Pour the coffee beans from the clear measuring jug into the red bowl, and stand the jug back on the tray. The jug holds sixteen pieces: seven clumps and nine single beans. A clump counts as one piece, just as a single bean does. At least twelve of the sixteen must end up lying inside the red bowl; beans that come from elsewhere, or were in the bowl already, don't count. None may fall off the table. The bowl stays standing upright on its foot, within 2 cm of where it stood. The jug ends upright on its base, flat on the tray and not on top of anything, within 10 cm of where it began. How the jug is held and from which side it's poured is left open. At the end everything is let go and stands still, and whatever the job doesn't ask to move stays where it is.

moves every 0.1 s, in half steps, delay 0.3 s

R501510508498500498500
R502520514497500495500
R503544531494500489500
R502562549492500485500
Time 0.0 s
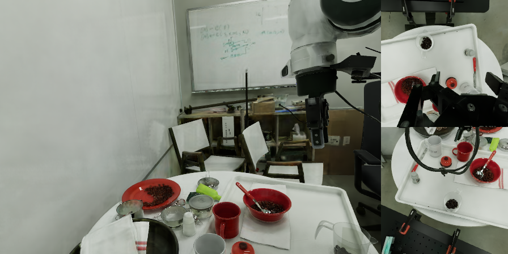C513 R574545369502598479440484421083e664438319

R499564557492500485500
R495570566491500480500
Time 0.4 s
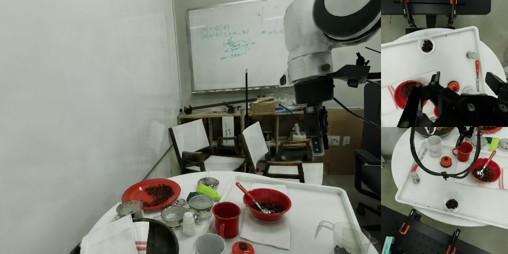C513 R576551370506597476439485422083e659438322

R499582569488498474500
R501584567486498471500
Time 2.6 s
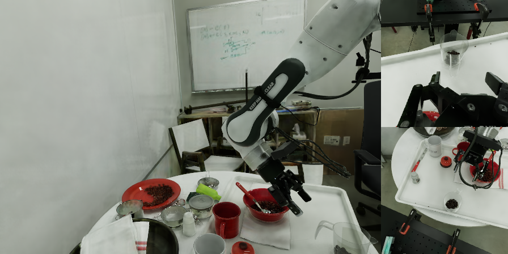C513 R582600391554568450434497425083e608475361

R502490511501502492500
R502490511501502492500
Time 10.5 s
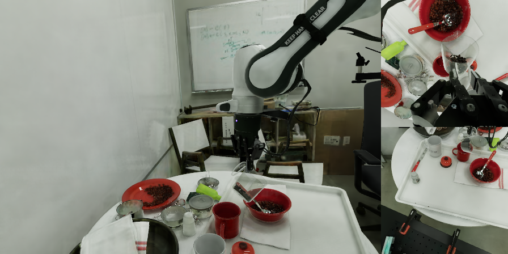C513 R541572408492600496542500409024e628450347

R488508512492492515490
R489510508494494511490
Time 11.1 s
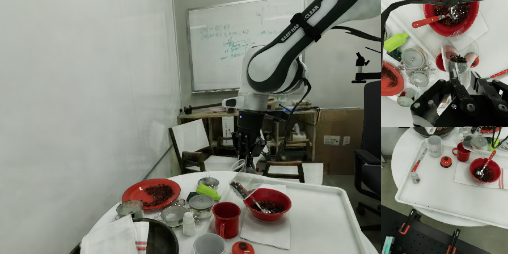C513 R541571412482598491546500411024e630450349

R488510498
R490510500
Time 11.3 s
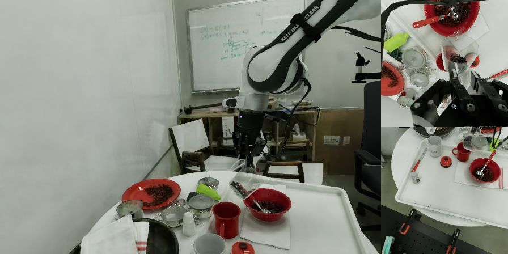C513 R541571412482598491546500411024e630450349

R491506503
R493504503
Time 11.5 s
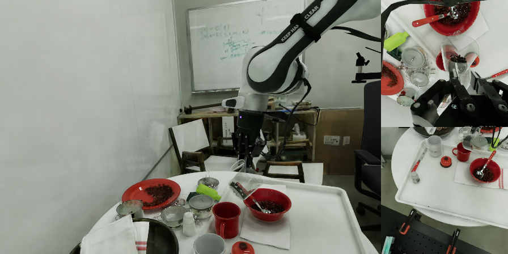C513 R540572411482598491546500411024e630450349

R493498505
R493496505
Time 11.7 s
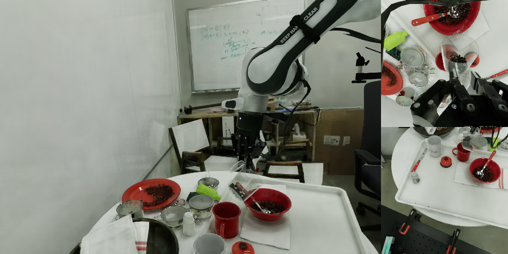C513 R540573411482598490547500412024e630451349

R495496503
hold
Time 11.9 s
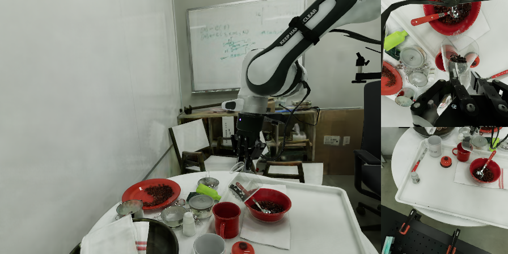C513 R540573411482598490547500412024e629451350

hold
hold
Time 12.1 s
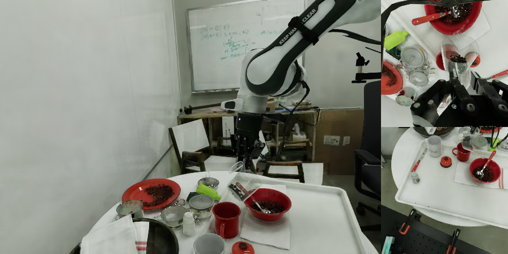C513 R539573411481598491547500412024e629451350

hold
hold
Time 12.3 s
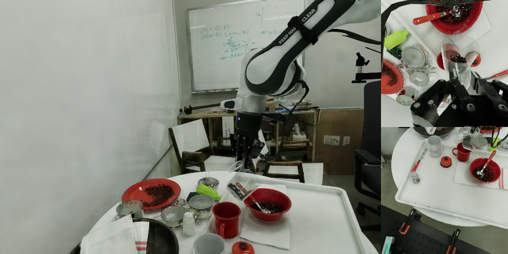C513 R539573411481598491547501412024e629451350

hold
R501500504495500503490
R500500510495500507490
R509504520489498518490
R520508528483498528490
R535514532480500537490
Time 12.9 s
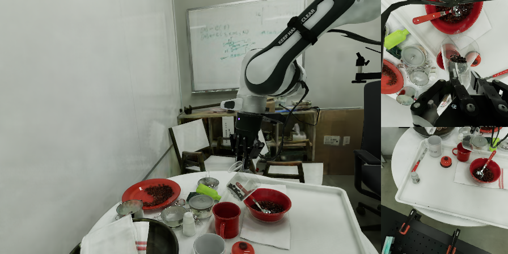C513 R539573412480597490547500412024e629451350

R549520534479500541490
R560526530479500543490
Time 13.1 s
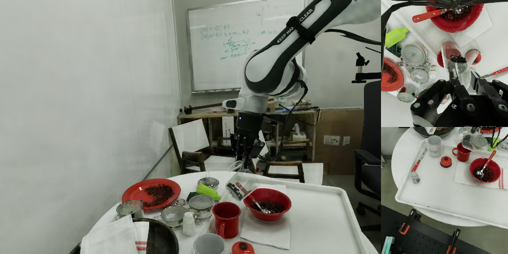C513 R539573412475596486547500412024e630452352

R563528522479500543490
R560530516477498541490
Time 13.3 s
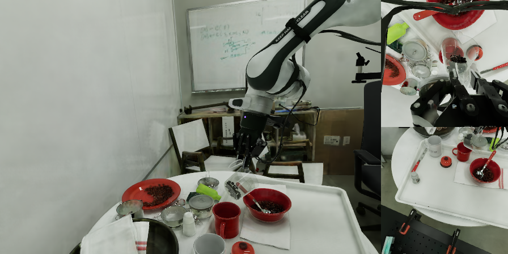C513 R540573416465592481547499412024e632452355

R557530511477498541490
R547528508480498535490
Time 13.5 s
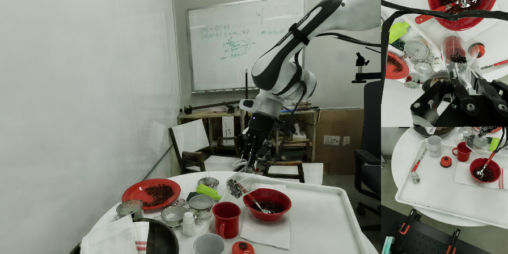C513 R544575419454586476547500412024e635453358

R539526506483498532490
R530520505485498528490
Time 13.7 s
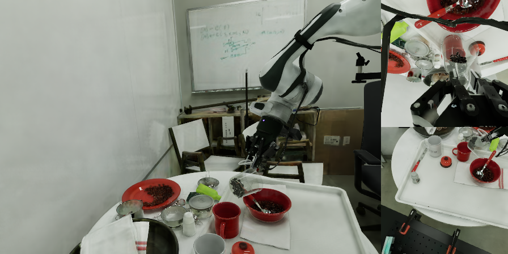C513 R549577421445578471547500412024e638454362

R523516506486498526490
R521512507486498524490
